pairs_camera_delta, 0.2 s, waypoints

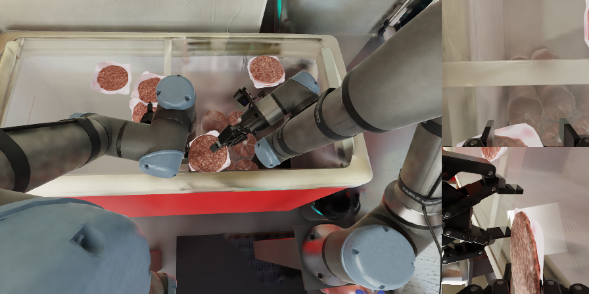R -14 4 762, -79 56 26, 37 9 93, 26. L -110 0 787, -7 34 94, -5 -94 34, 70. Camera 722, 7 -35 -93

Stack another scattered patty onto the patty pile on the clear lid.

R: position x=-4 y=+0 z=-3 rotation rx=-1.1 ry=-1.7 rz=+1.1 grip=-1 | L: rotation rx=+0.0 ry=+0.0 rz=+0.0 grip=-1
